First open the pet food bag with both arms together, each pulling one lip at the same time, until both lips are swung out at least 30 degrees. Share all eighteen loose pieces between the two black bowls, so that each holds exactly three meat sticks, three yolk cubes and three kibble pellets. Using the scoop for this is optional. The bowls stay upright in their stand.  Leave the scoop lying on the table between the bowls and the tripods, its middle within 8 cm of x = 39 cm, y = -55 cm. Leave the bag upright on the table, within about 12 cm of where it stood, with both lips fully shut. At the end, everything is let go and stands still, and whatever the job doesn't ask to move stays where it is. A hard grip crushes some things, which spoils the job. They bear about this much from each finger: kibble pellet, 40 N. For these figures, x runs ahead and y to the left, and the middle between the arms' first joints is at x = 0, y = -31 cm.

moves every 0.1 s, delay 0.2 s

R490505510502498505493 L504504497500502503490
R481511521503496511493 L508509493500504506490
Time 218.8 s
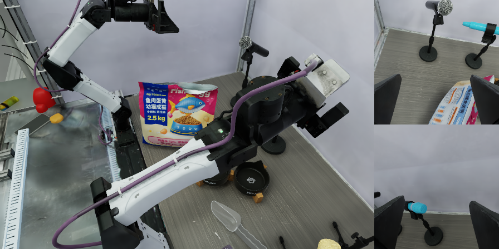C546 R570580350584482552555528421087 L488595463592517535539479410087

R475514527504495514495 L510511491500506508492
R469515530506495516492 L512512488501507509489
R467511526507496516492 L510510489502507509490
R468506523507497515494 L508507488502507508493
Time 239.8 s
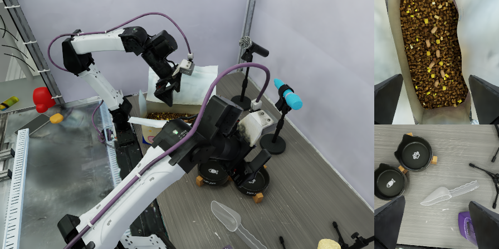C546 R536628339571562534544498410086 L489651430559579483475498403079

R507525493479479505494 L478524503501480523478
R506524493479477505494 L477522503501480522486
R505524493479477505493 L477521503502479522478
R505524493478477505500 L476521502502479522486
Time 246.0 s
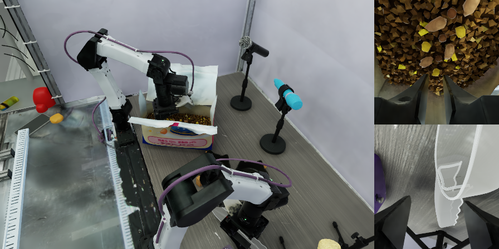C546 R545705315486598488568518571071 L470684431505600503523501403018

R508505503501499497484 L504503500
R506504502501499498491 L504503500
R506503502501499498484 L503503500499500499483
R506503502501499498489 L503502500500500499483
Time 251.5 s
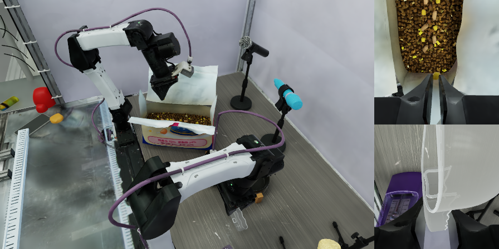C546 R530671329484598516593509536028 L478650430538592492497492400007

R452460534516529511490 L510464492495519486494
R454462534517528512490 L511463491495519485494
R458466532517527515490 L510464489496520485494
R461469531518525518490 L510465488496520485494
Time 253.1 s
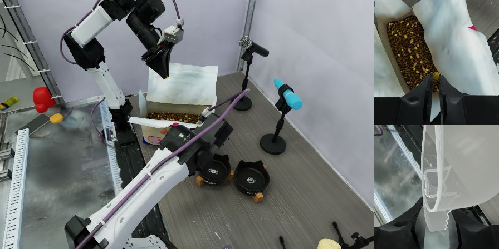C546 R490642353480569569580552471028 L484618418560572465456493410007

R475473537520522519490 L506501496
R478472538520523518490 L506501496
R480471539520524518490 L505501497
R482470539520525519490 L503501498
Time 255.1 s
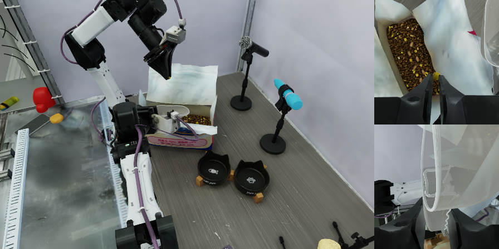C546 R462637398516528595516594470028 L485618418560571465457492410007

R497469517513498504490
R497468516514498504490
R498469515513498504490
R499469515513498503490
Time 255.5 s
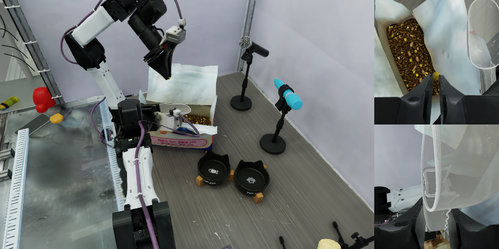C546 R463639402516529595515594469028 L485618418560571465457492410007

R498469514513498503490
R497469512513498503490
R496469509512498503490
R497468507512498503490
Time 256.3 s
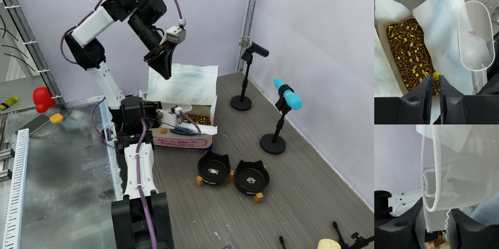C546 R464639406516527595514594470028 L485618418560571465457492410007

R498476504509499502490
R498483502507499501490
R499491500504499501490
R500497499
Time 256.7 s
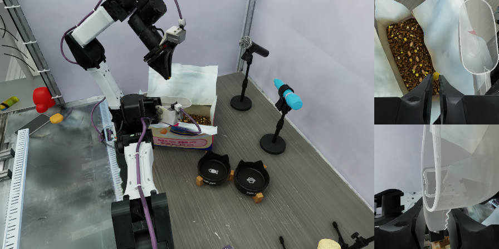C546 R463633407515521597513597478028 L485619418560571465457492410007

hold
R500502498
R501503498
R501503498
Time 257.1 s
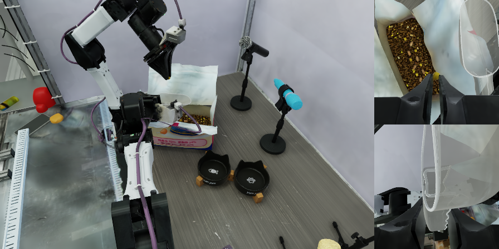C546 R463631408514518597512597481028 L485619418560572465457492410007

R501503498
R500504499
R500505499
R500506500
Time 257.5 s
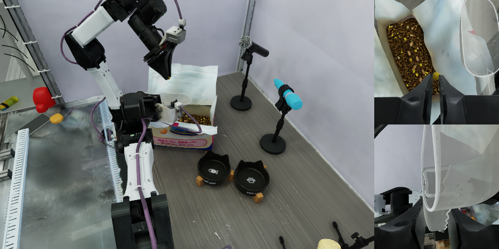C546 R463630407514517598512598482028 L485619418560572465457492410007

R500506500
R500506500 L501499485501506499494
R500506500 L502498469501511497494
R500506500 L503498464501513497494
R500506500 L508495461501513495494
R500505500 L512493460500512493494
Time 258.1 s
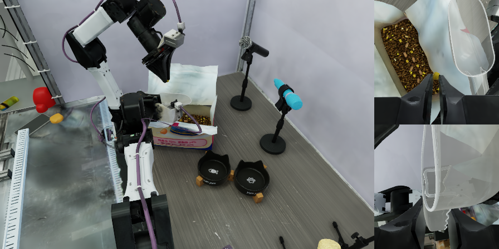C546 R463630407514517598512598482028 L484619412556573461449493414007

R500505500 L512490465499511492494
R500505500 L511500473498508492494
R500504500 L511508483497504492494
R501503500 L510514487498503493494
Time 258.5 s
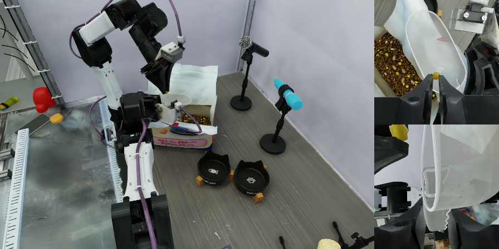C546 R463631407514517598512597481028 L484621401550573454437495423007

R500502500 L508512489498502493494
L509502491497502492494
L509497494497501493494
L508494496497500494494
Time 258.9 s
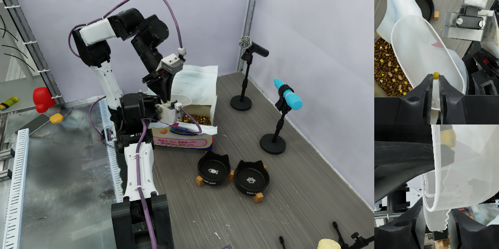C546 R463631407514518597512597480028 L485628397549573453434496425007

L507493497498500494494
L505495498498500495514
L504495499498500496511
L504483499498500496509
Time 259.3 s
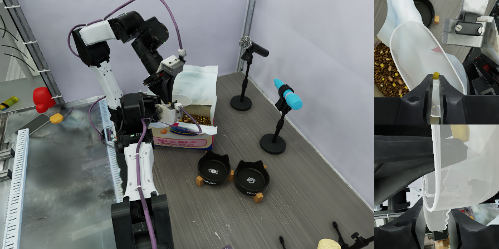C546 R463631407514518597512597480028 L486628396551572452434497425007

L504472499498500496500
L504473499498500496500
L503481500
L500496502
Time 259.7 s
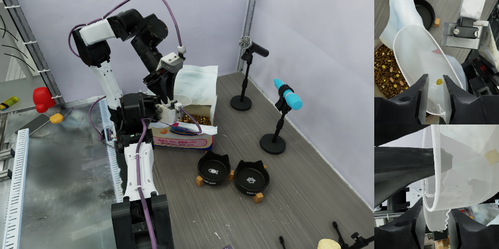C546 R463631407514518597512597480028 L487624396553569451434497425017

L500499502
L501497501
L502497500
L502496500
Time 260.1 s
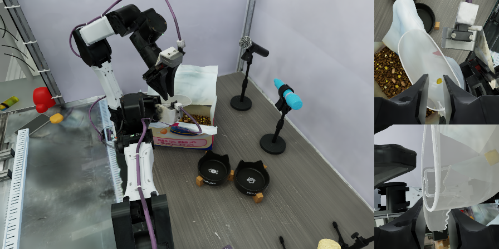C546 R463631407514518597512597480028 L486622396553569451434497425017

L502496500
L501497500
hold
hold
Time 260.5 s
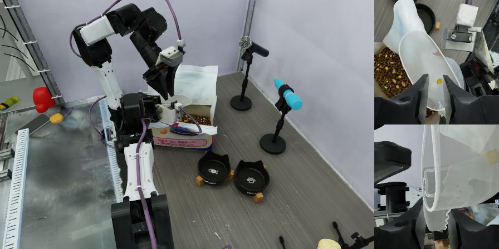C546 R463631407514518597512597480028 L487622396553569451434497425017

hold
L500494514
L500488528499499500500
L499485534
L496491539498499500500
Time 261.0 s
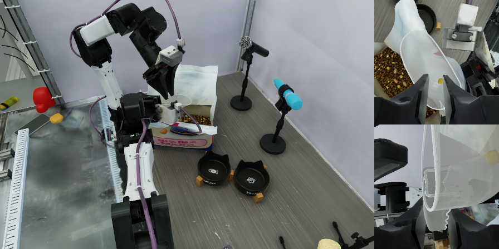C546 R463631407514518597512597480028 L487621397554569452434499425017

L490499538
L488505541498502501500
L487506527498504502500
L486517521498505503500
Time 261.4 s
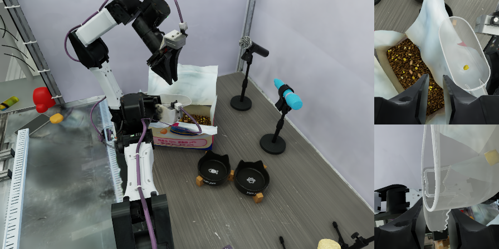C546 R463631407514518597512597480028 L490617412559567455440500420017

L487526519498505505500
L488532523498503506500
L488534522502500509500
L486538514505501512500
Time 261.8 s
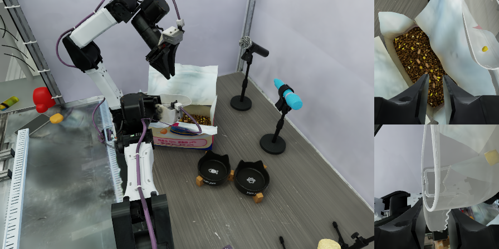C546 R463631407514518597512597480028 L487621422559568457442499418017

L487534507504502513500
L486541506506499515500
L486544507507497515500
L485550508508496516500
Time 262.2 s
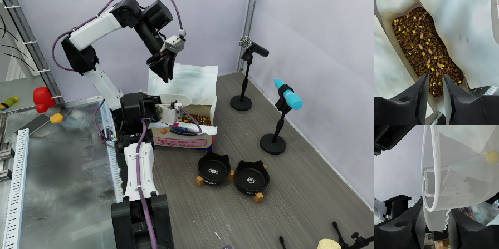C546 R463631407514518597512597480028 L485630428554575461443497418017

L485550507509495515500
L487548507509494514500
L488548506509493513500
L493534505506493509500
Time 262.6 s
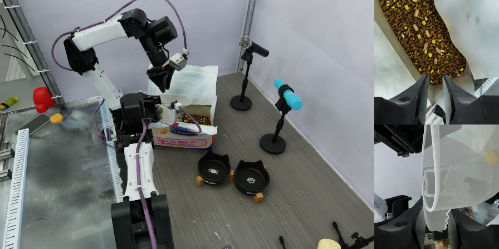C546 R463631407514518597512597480028 L480644430541586469445496417017

L493535505506492509500
L493537504506492509500
L490544504507492511500
L491536503505493510500
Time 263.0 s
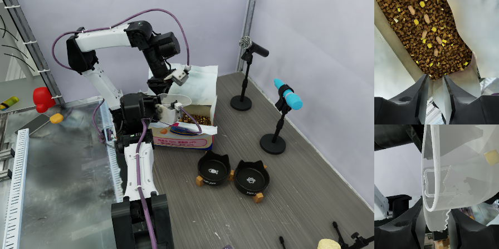C546 R463631407514518597512597480028 L478654432533592478448498414017

L494531503504494507500
L497528502502495505500
L496529500502495505500
L496526499501496504500
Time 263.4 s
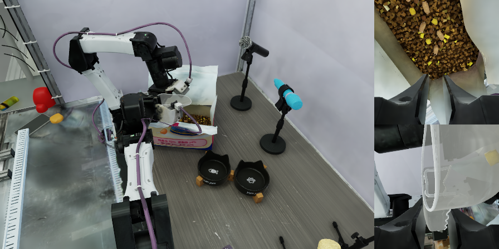C546 R463631407514518597512597480028 L476664433526595485452499413017

L497522499501496503500
L496519499500496503500
L496517499500496503500
L495516499500497503500
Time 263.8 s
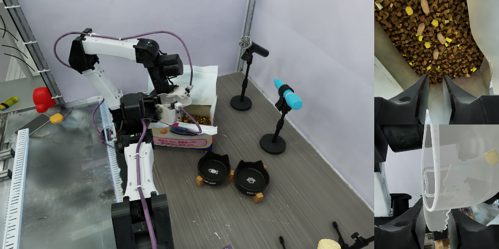C546 R463631407514518597512597480027 L475670433524596487453500412017

L494517499500497504500
L494517499500497504500
L494514499500497504500
L494512499500497503500
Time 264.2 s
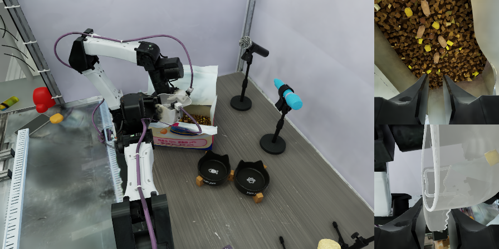C546 R463631407514518597512597480027 L475673433523596488453500412017

L494510498500498503500
L493509498500498504500
L493508499499498504500
L493508499499497504500
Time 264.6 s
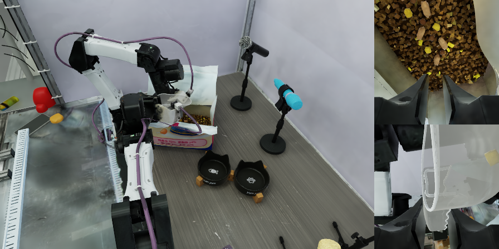C546 R463631407514518597512597480027 L475674433523597488454501411017

L494507499499497503500
L496505500500498502500
L498502500
hold
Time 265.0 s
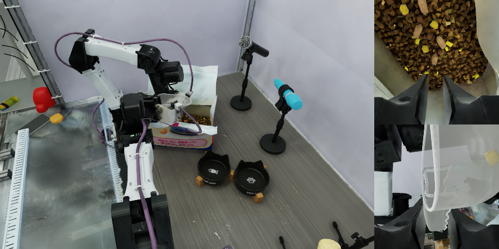C546 R463631407514518597512597480027 L474676433521597489455499411017

hold
hold
L503511500
L506522500
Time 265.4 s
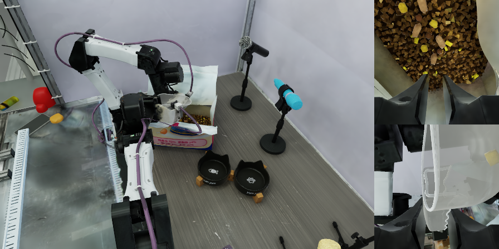C546 R463631407514518597512597480027 L474676433521597489456499410017

L506524500
L507519500
L508510500
L507505500
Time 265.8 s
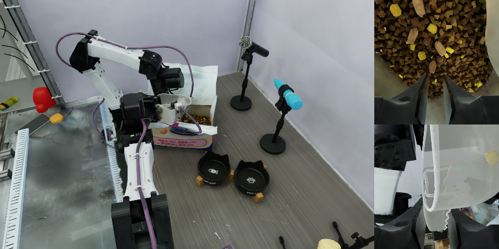C546 R463631407514518597512597480027 L473682433518598489456498410017

L505503501
L504502501
L503502501
L502502501
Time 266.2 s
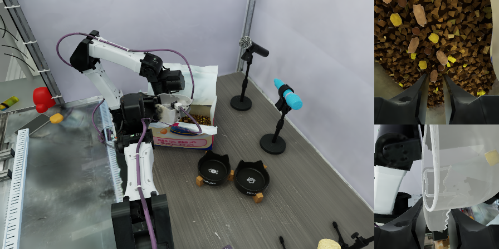C546 R463631407514518597512597480027 L475684433520597489456499410017

L501501502
L501501502
L501501502500501500483
L500501502500501500483
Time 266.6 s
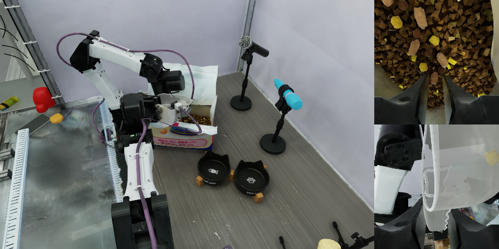C546 R463631407514518597512597480027 L475685433521597489456499410017

L500501501500500500491
L500501501500501500494
L500495501500501500494
L500489501500501500494
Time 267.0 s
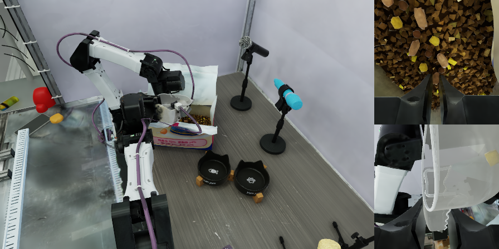C546 R463631407514518597512597480027 L475685433521597489456499410007

L500475501
L500462501
L501464500
L498477501
L493491502500500503494
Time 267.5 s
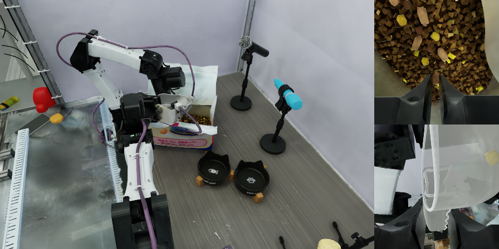C546 R463631407514518597512597480027 L476679433523597488455500411007

L493495502500500503494
L496494501
L498494500
L500494500
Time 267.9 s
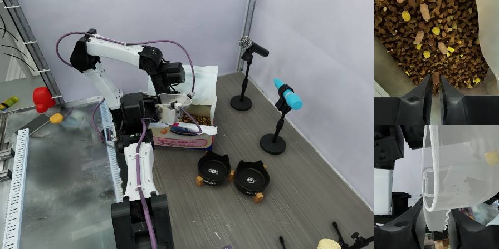C546 R463631407514518597512597480027 L476677433521597489455499411007

L501495500
L501497499
hold
hold
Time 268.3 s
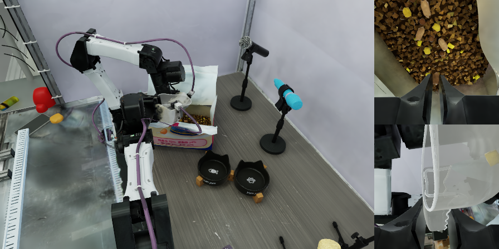C546 R463631407514518597512597480027 L475675433521597489455499410007

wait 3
L505477496496502494494
L509454494492504489494
L513434492489506483494
L511427492487507481494
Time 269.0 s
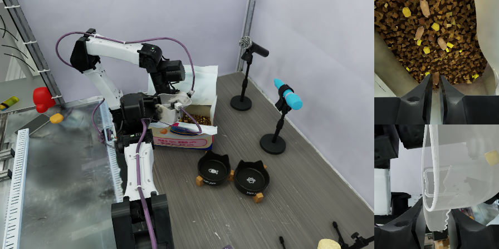C546 R463631407514518597512597480027 L476673433522597487455499411007

L505430492487508483494
L504432490487509485494
L505435487486510485494
L506436484486511484494
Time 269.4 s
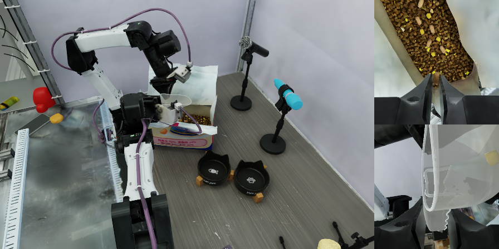C546 R463631407514518597512597480027 L482649431542587475451499413007

L506444478486511484494
L506449472486511484494
L504462463490510490494
L505470457494508495494
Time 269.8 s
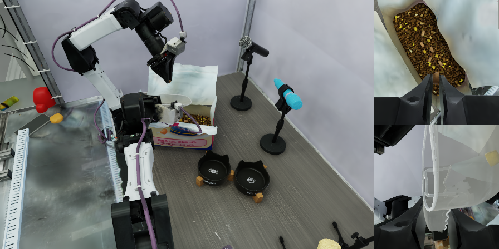C546 R463631407514518597512597480027 L485629428555574461444498417007

L506475452496506499494
L507485455499500500494
L507493459500496501494
L506499459501494501494
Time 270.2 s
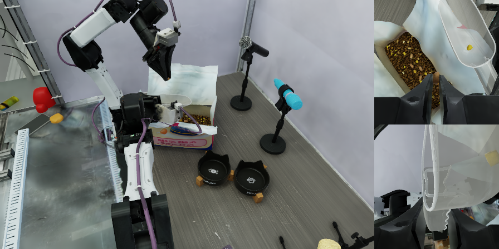C546 R463631407514518597512597480027 L485618414554567449432498427007

L509494473500493498494
L513504480499492497494
L514513486498492496494
L512520485498493496494
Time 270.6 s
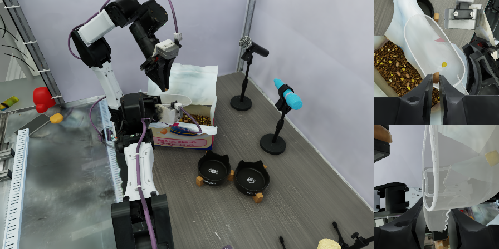C546 R463631407514518597512597480027 L484619401548571449429497429007

L509519484498495496494
L510507488497495495494
L511500493496495494494
L510498496496495494494
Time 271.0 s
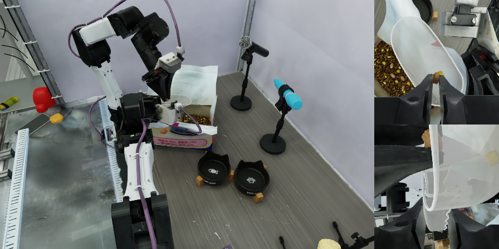C546 R463631407514518597512597480027 L484627397548573451431497428007

L507499497497496495494
L506499498497497496494
L506498497497497496514
L505498497497497497511
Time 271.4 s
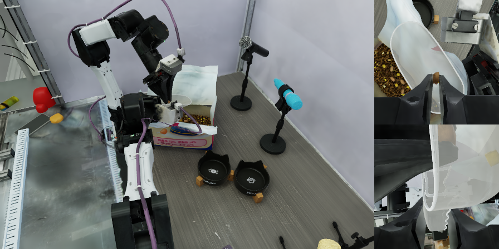C546 R463631407514518597512597480027 L486627397550571451432498427007

L505488498498497497509
L505476498498497497500
L505477498498497497500
L503484498499498498500
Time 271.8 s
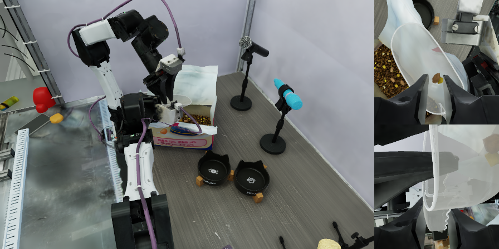C546 R463631407514518597512597480027 L486626396551571451432498427018

hold
L499503501
L501502500
hold
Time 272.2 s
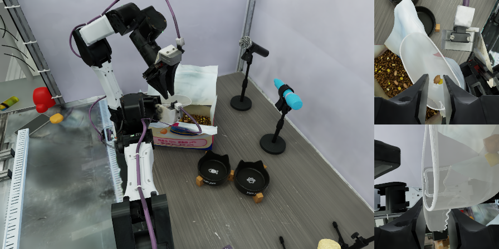C546 R463631407514518597512597480027 L487621396553568450432498426017

hold
hold
hold
hold
